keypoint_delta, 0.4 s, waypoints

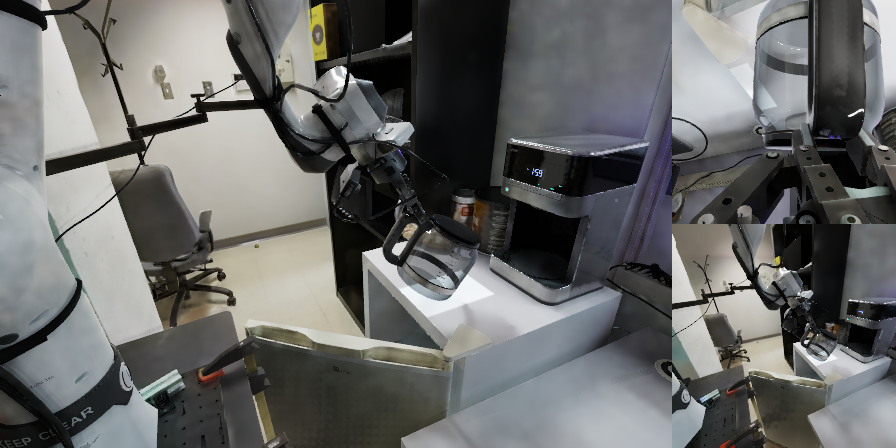R 167 291 671, 54 84 -2, 2 2 100, 30. Camera 528, -3 41 91, 100 7 0

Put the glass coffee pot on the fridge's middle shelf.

R353540521506493510512491449
